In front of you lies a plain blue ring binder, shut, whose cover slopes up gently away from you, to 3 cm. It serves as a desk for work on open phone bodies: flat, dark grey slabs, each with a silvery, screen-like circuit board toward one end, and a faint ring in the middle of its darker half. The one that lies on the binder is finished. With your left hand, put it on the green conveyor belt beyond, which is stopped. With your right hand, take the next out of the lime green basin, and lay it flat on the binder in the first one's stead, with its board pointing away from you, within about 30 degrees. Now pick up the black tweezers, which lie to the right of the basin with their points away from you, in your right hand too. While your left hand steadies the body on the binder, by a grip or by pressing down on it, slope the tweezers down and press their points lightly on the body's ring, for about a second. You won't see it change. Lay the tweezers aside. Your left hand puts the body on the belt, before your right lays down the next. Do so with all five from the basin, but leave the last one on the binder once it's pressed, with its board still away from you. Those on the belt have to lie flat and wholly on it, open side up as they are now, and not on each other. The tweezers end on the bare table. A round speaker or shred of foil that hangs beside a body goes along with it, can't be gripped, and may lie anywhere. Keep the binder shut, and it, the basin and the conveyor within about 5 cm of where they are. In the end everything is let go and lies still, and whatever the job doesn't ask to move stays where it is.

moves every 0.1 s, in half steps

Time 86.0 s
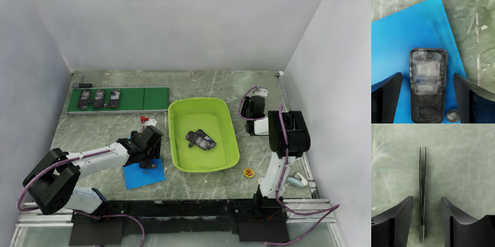C558 R585731423519545587598500479035 L467730362500578563600505494067

R490512494 L503504501496504502500
R490514494 L503504501496504502500
R490514494 L502504499496504502500
R492512493
R495506496
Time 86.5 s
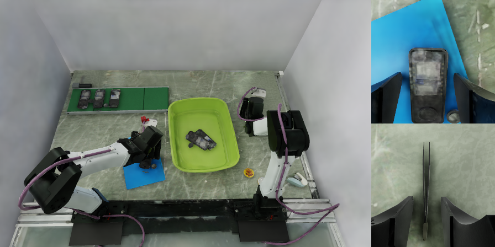C558 R583732422518546587598500480035 L467730362500578562600506493067

hold
L503498501
L503498501
L503498501
L501498502
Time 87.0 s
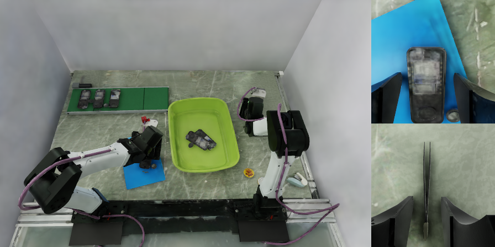C558 R583732422518546587598500480035 L468731361501579562599505491067

L502498504
L502496504
L502496504
L502496504
L502496504
L503496501
L501496502
hold
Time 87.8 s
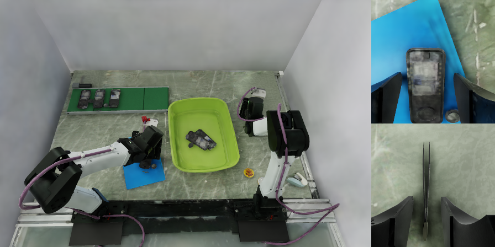C558 R583732422518546587598500479035 L468730362501579562599505491067

hold
hold
hold
R502500499500500500466 L499500498500500500463
R502500499500500500466 L499500498500500500463
R500500500500500500478 L499500498500500500473
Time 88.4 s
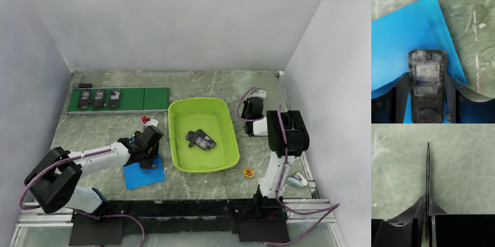C558 R584732422519546587598500479005 L468730362502578562599505491046

L499500498500500500484
L499500498500500500484
L499500498500500500484
R498478496496496497496
R495458496491494496496
R495414494486486489496
R495372498483478484496
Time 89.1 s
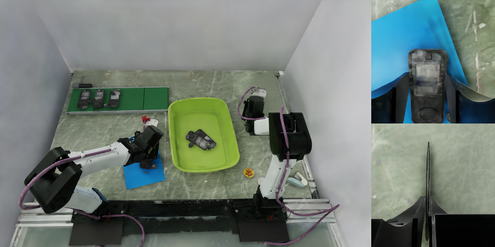C558 R584730419518552584598497481005 L468730362501578562599505491046

R496330500486472473496
R498312492488468463496
R481352445483462450496
R457396403477456442496
R427448371475450439496
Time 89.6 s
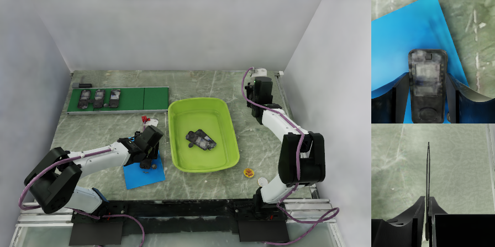C558 R578699414512551585597476501005 L468730362501579562599505491046

R418478358477450438496
R423502351478452439496 L500502500
R431508353480454439496 L499504498
R434502359485456440496 L499504498
R435498360488456441496 L499504498
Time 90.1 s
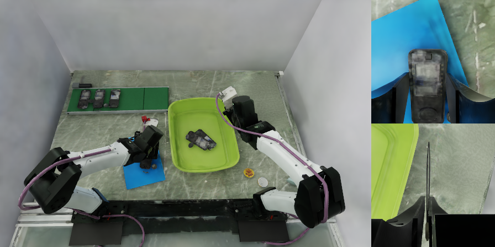C558 R558697386499557582578449536005 L468730362502578562599505491046

R435498365491456444496 L499504498
R436500367494458445496 L499504498
R436498371499460446496 L499504498
R435494374502460447496 L497504499
R431488376508458451496 L497504499
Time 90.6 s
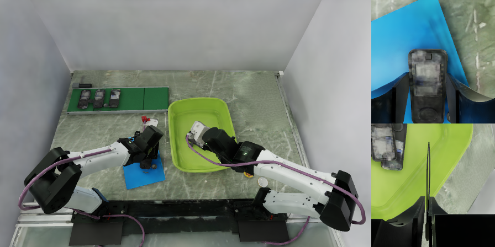C558 R537697358484560578540432561005 L468730362501579562599505491046

R429478379513460455496 L499504498
R415466384516458460496
R409464385518456466496
R395474388518456470496
R383484387518454475496
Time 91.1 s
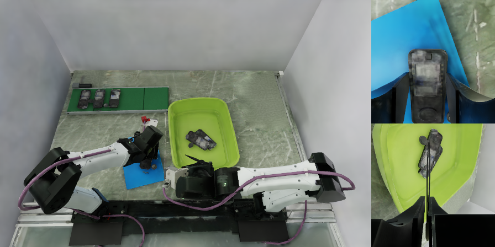C558 R516696331468562572497423564005 L468730362502578562599505491046

R365518417514464484496
R351546446507472492496
R355562498505486497496
R355564528504492503496
R377542550503496505496
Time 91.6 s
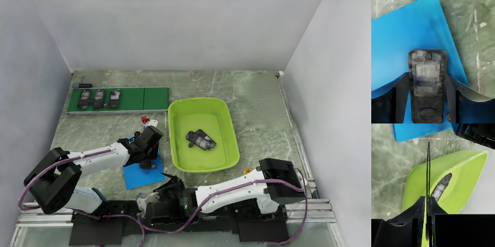C558 R493711324466564569478423560005 L468730362502578562599505491046

R395522559504498507496
R423504551504498507496
R436496542503500505496
R453496531
R462496526
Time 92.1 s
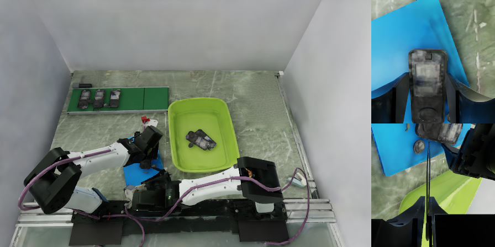C558 R483715331466563570479422559005 L468730362502578562599505491046

R473498523503500501496
R478496523
R480494517
R481490515
R481488512
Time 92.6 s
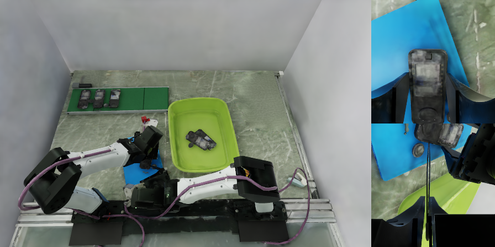C558 R483717333467563570478422559005 L468730362502578562599505491046

R481488512
R481488512
R485490510
R489494506
R496498502
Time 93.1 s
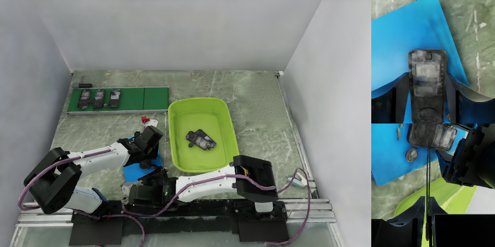C558 R481715334466562571479422559005 L468730362502578562599505491046

hold
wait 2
R493512504501502502496
R486524507500502504496
R487532509
R493534508501502502496
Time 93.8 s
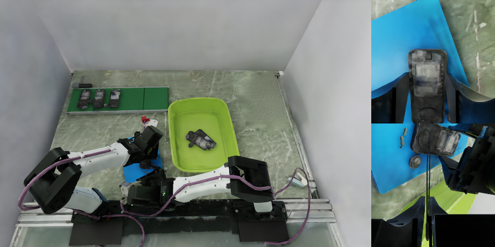C558 R479719335466562571480421559005 L468730362502578562599505491046

R500524504
R505520502501500497496
R512516501
R513516500
R513514500
R513514500
R513514500
R513514500
R513514500
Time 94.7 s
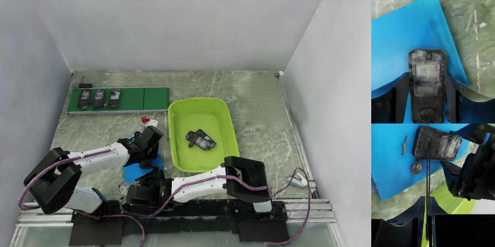C558 R477720336465561571481421558005 L468730362502578562599505491046

R513512500
R512510501
R511510499
R511510499
R511508499
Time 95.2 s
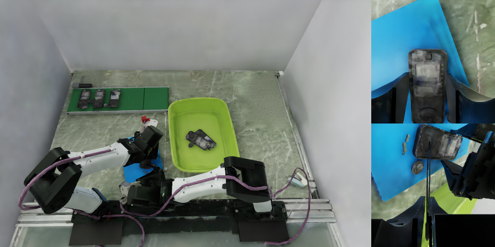C558 R478721336465560572482421558005 L468730362501578562599505491046

R511508499
R508506498
R508506498
R524482494499504494496
R541458492501506493496
R576440465502508495496
R606422443503508496496
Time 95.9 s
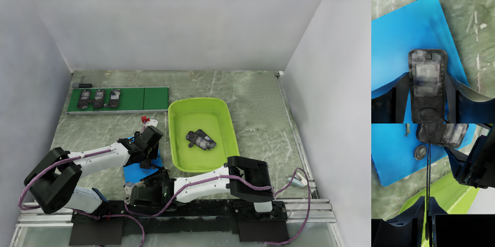C558 R485720334471563572476423559005 L468730362501578562600505492046

R623402428503506505496
R625382429505504513496
R624384465499512525496
R623396498493518530496
R604422554488532542496
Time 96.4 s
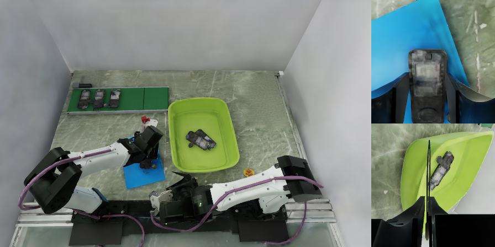C558 R507706323469565569476424561005 L468730362501578562600505492046

R588446592485540550496
R577466627486550557496
R563474636489550562496
R551474638495548564496
R544472642498544566496
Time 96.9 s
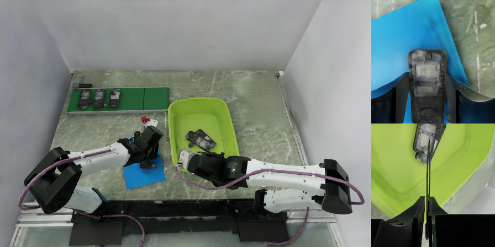C558 R533704348482566573521430568005 L468730362501578562600505492046

R540466648504544568496
R541460654510544567496
R541446661519544571496
R542436669524544573496
R548434676530544570496
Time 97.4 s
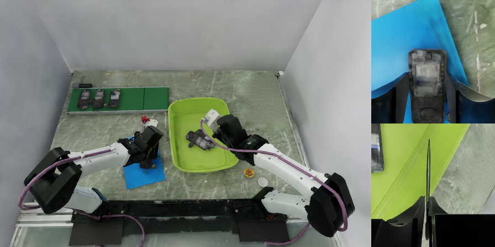C558 R552706374494565576565445553005 L468730362501578563600505492046

R552430680533546568496
R552416689540546569496
R555398699547548570496
R569398703554552569496
R575402702557554567496
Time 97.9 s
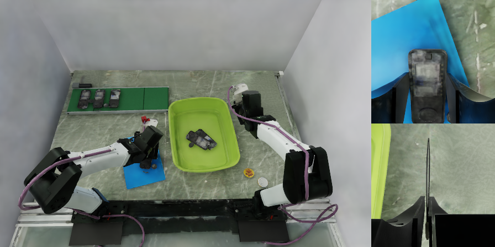C558 R571709401505562578592467520005 L468730362501578563600505492046

R576448677561558565496
R575488655562562563496
R542528604556550552496
R516552566550540540496
R497542542542524525496
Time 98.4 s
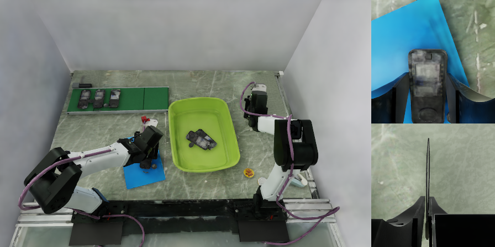C558 R583727415516557580599492486005 L468730362501578563600505492046

R488516547540512516496
R486480561541506510496
R486476557534502505496
R488484542525500505496
R489492531517500502496
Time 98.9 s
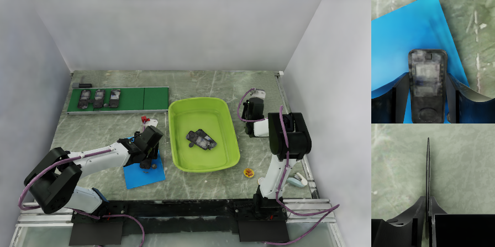C558 R583732419517549585598497482005 L468730362501578563600505492046

R489498522513500503496
R490504516508500503496
R489506513506500503496
R489504510
R488504508
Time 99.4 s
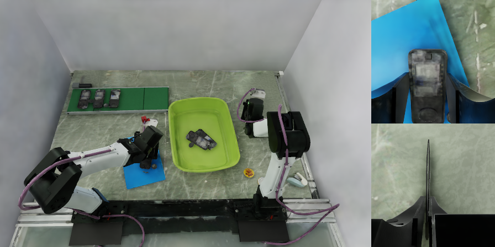C558 R583732420517547587598498482005 L468730362501578562600505492046

R490504507
R489506506502500504522
R489506506502500504522
R489506506502500504520
R487506505
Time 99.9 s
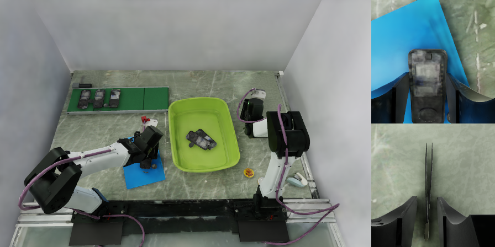C558 R584732421519546587598498480025 L468730362501578562600505492046

R488506504
R489504501
R491504500
R488486495487492497540 L501474497496504500490
R484468490479486495540 L503446496492508502490
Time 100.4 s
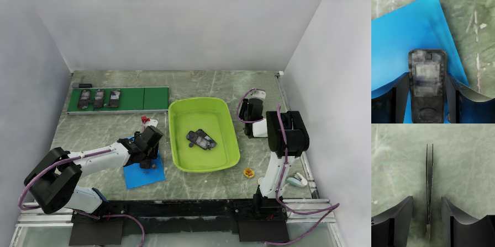C558 R583732421519545587598499479035 L468730362501578562600505492046

R489422488461478486533 L499404530495510498490
R497374486451468478505 L500366570501510493490
R492328475439456469500 L487364640512504485490
R486294464435448461500 L475382679519502484490
R447334428436444459500 L457430691512500489490
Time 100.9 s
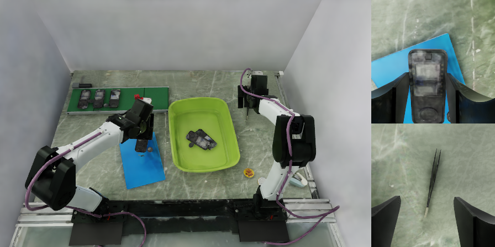C558 R581716421511568572599486498068 L464715373503582557600501493046

R409394389432440461500 L450460690507500496490
R369454359433436470500 L450462690507502496490
R357468358439434478500 L449450693512500496490
R363460379451438487500 L447450694514500497490
R363458395456438493500 L442458692512498498490
